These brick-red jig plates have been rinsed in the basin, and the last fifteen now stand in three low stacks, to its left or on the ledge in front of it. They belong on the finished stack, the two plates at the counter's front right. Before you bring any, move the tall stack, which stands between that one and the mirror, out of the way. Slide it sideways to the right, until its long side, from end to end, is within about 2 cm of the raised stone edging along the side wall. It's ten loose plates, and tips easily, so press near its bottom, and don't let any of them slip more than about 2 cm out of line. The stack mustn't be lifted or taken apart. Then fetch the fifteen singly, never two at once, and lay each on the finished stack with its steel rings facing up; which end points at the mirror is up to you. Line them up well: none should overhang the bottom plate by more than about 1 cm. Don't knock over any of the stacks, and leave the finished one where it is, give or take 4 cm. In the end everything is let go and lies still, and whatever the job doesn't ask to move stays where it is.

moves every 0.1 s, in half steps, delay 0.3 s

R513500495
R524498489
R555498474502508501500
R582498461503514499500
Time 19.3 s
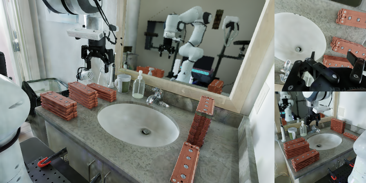C522 R458549409503600503406501534088e418453296

R618498444506532496500
R640498434509550493500
R652498426513568490500
R655498423514582487500
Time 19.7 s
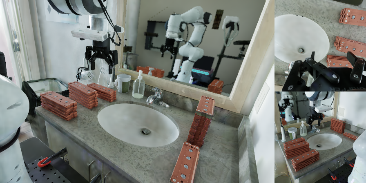C522 R468549405502600504409500542088e418453296

R653498422513590484500
R651500421512592483500
R651502423510594482500
R654504425508594482500
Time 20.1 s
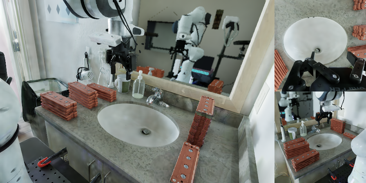C522 R492549394508599508431500572088e417453296

R647506432505582483500
R641510441504572486500
R626508456502552490500
R613504466501536494500
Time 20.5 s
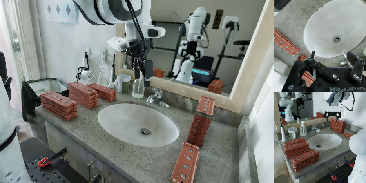C522 R514549381520598506471500596088e417453299

R593502477500522496500
R574502484499512497500
R553500492499508497500
R536498498
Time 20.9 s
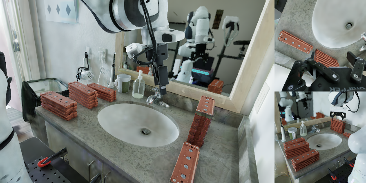C522 R529551374524597502493500600088e421452303

R525496502
R521494502
R519494502
R519494502
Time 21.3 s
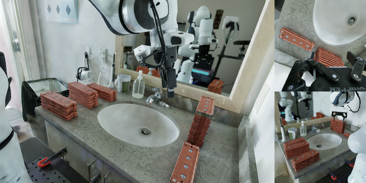C522 R533552373524597502495500600088e425452306

R515496500
R511498500
R506500501
hold
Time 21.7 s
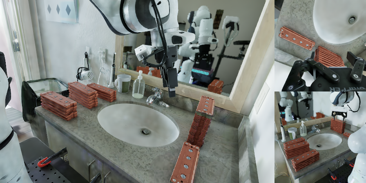C522 R535551373525597501495500600088e425452306

hold
hold
hold
hold
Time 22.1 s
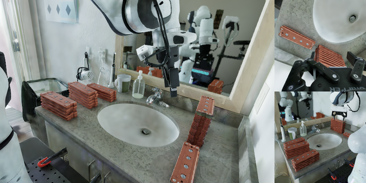C522 R536551373526597501496500600088e426452307

R505510504501500498460
R510520511503502499460
R525546524512514497460
R540568534519526495460
R553592544534544491460
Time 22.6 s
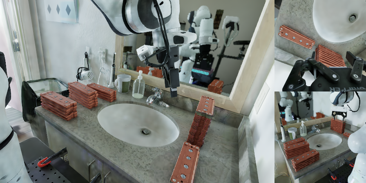C522 R536551374526596501496500600075e428452308

R560606548543558486460
R560606543545562480460
R539584530535548485464
R530566526530540487473
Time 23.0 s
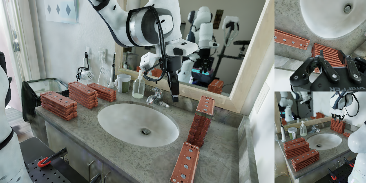C522 R545561380533594510515484598036e435453312

R524552526527536488483
R531552529525532487492
R533552525519526491500
R544560530517522492500
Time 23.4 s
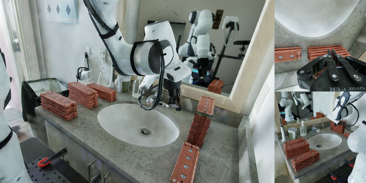C522 R551573385545588516535466588000e446456318

R543556532514518493500
R551566537509512495500
R557576540505506498500
R557576540
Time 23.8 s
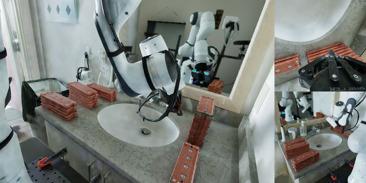C522 R556581386552584517543457580000e455460323

R552574536
R545560528
R535544524
R524522519
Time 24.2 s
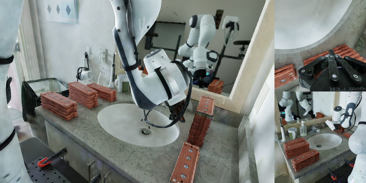C522 R562592389553583516545456578000e463466332

R514506517
R507496514
R503492512
R501490509
